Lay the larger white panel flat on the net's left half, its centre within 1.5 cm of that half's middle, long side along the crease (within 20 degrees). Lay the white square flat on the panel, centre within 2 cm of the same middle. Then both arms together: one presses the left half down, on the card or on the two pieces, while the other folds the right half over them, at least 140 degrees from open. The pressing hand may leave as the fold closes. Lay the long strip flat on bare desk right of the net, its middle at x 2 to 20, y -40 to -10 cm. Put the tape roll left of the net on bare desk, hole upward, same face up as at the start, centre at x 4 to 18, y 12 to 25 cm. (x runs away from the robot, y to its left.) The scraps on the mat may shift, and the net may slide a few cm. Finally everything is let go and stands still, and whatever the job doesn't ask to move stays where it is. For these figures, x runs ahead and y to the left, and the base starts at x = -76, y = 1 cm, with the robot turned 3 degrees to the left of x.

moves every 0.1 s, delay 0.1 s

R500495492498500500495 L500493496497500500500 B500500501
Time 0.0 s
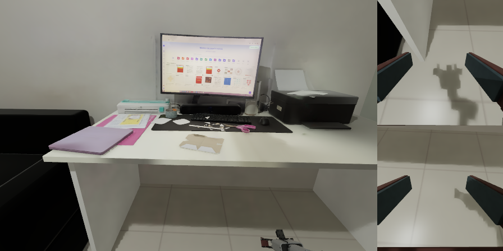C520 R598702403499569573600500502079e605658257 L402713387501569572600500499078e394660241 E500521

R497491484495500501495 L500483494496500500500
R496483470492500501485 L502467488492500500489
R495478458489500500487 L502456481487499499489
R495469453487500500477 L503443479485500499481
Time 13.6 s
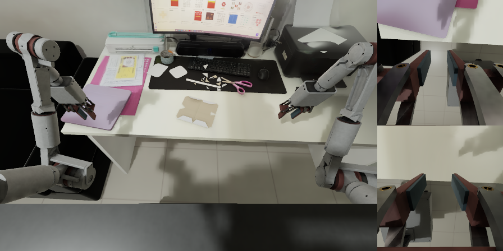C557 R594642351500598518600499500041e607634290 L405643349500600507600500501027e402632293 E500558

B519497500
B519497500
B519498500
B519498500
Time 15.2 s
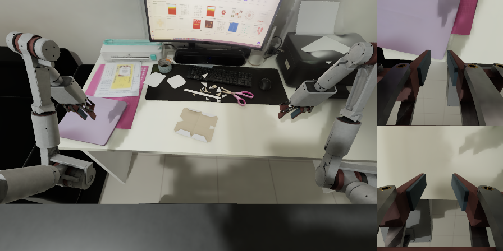C557 R594642351500598518600499500041e607634290 L405643349500600507600500501027e402632293 E500558

B519497500
B519497500
B519497500
B519498500
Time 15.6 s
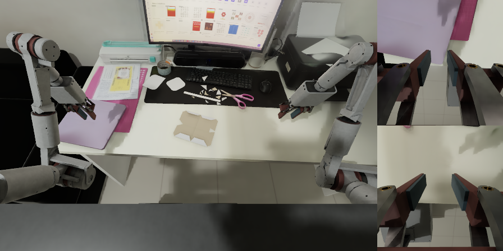C557 R594642351500598518600499500041e607634290 L405643349500600507600500501027e402632293 E500558

B519498500
B519498500
B519497500
B519497500
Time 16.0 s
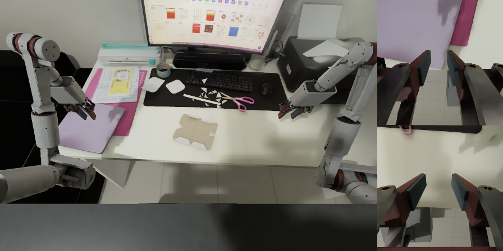C557 R594642351500598518600499500041e607634290 L405643349500600507600500501027e402632293 E500558

B519497500
B519497500
B519497500
B519497500
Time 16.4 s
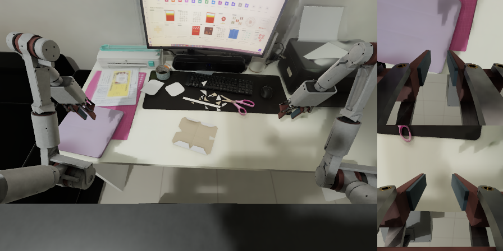C557 R594642351500598518600499500041e607634290 L405643349500600507600500501027e402632293 E500558

B519497500
B519497500
B519497500
B519497500
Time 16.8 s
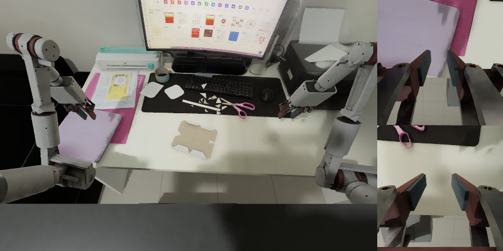C557 R594642351500598518600499500041e607634290 L405643349500600507600500501027e402632293 E500558

B519497500
B519497500
B519497500
B519498500
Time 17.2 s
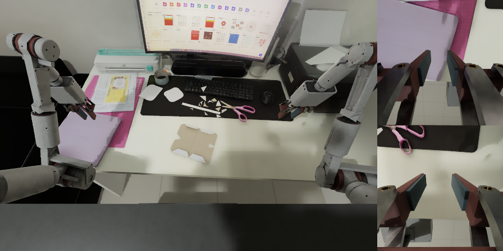C557 R594642351500598518600499500041e607634290 L405643349500600507600500501027e402632293 E500558

B519498500
B519498500
B519497500
B519497500
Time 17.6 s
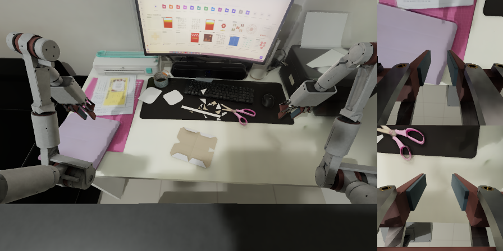C557 R594642351500598518600499500041e607634290 L405643349500600507600500501027e402632293 E500558

B519497500
B519497500
B519497500
B519497500
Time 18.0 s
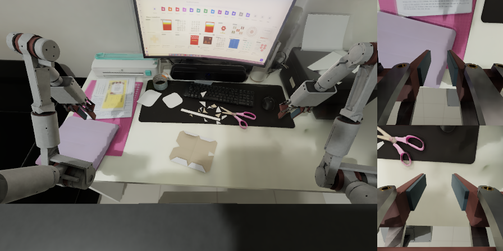C557 R594642351500598518600499500041e607634290 L405643349500600507600500501027e402632293 E500558

B519497500
B519497500
B519497500
B519497500
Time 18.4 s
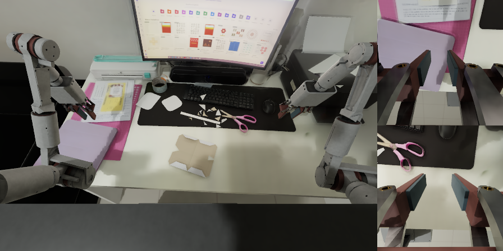C557 R594642351500598518600499500041e607634290 L405643349500600507600500501027e402632293 E500558

B519497500
B519497500
B519497500
B519498500
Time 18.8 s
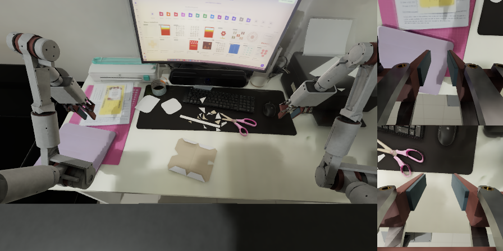C557 R594642351500598518600499500041e607634290 L405643349500600507600500501027e402632293 E500558

B519498500
B519498500
B519497500
B514497500
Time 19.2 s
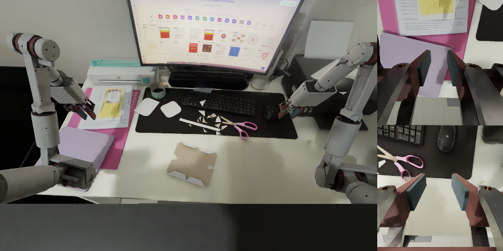C557 R594642351500598518600499500041e607634289 L405643349500600507600500501027e402632293 E500558

B509498500
hold
hold
hold
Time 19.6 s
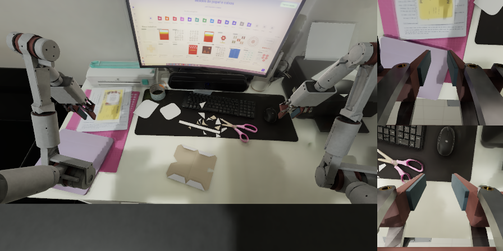C557 R594642351500598518600499500041e607634290 L405643349500600507600500501027e402632293 E500558

hold
L506502504500501500500
L512506508499503501500
L524512515499507501500
L533517521499509500500
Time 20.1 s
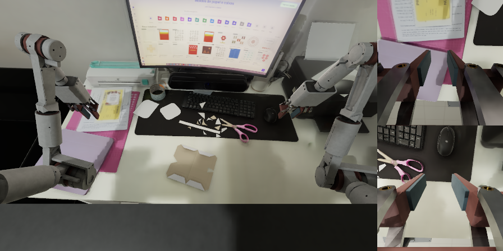C557 R594642351500598518600499500041e607634290 L410646353500600506600501496027e404632294 E500558

L540521525498511500500
L546524528498513501500
L548524529498514501500
L547525529497514501500
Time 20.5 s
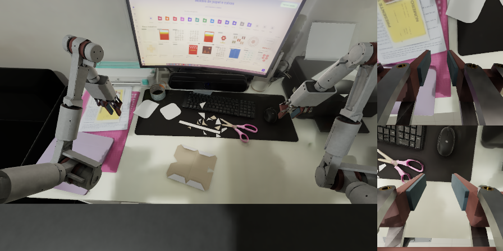C557 R594642351500598518600499500041e607634290 L428656365500600504597501478027e409629298 E500558

L547525529497513501500
L548524530498513500500
L541520526499511500500
L534516521499509501500e507479519
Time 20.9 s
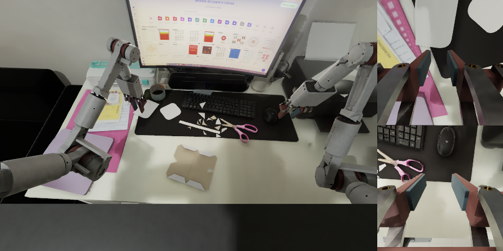C557 R594642351500598518600499500041e607634290 L447667378500600501592500460027e415623305 E500558

L523511514499506501500e500483516
L512505509499504501500
L505502504
hold
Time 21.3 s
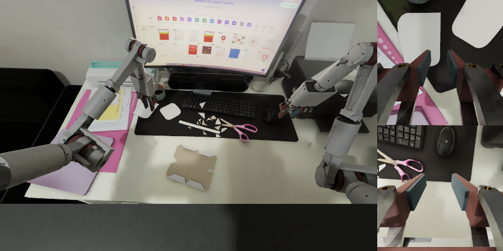C557 R594642351500598518600499500041e607634290 L454670382499600499589500454027e417618309 E500558

hold
hold
L502509504
L504518507
L503521505
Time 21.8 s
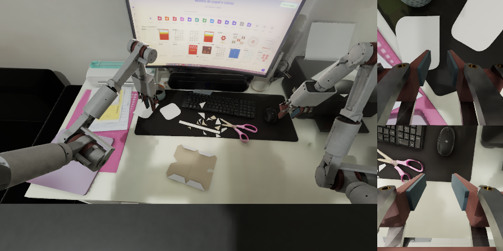C557 R594642351500598518600499500041e607634290 L455674384500600499589500454027e417617310 E500558

L502522503500499500500
L500512501e492500501
L500503500e492498502
hold
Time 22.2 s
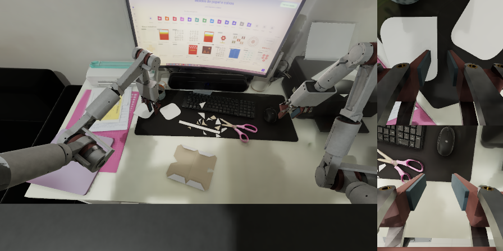C557 R594642351500598518600499500041e607634290 L456680384500600499589500454027e417617310 E500558

hold
L500501500
L500503500
L500502500
